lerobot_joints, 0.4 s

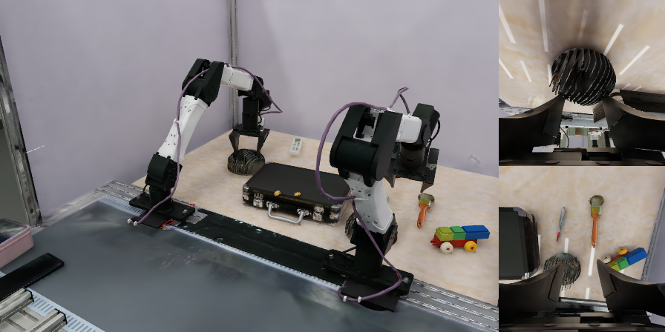R joints -10 57 40 -32 -9 -12, 265 -329 138, 68 5 -73, 8 -100 1, 70. L joints -8 129 108 -70 0 -23, 396 238 59, -2 0 -100, 27 -96 -1, 74. Camera -836 -459 670, 79 44 -42, 49 -87 0
{"right_j1.pos": -9.9, "right_j2.pos": 56.8, "right_j3.pos": 40.2, "right_j4.pos": -31.7, "right_j5.pos": -9.1, "right_j6.pos": -11.7, "right_grip.pos": 74, "left_j1.pos": -8.3, "left_j2.pos": 129.4, "left_j3.pos": 108.3, "left_j4.pos": -69.9, "left_j5.pos": 0.3, "left_j6.pos": -23.4, "left_grip.pos": 79}

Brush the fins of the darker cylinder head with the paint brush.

{"right_j1.pos": -18.7, "right_j2.pos": 65.8, "right_j3.pos": 36.2, "right_j4.pos": -3.8, "right_j5.pos": -18.4, "right_j6.pos": -14.7, "right_grip.pos": 74, "left_j1.pos": -8.3, "left_j2.pos": 129.4, "left_j3.pos": 108.3, "left_j4.pos": -69.9, "left_j5.pos": 0.3, "left_j6.pos": -23.4, "left_grip.pos": 35}
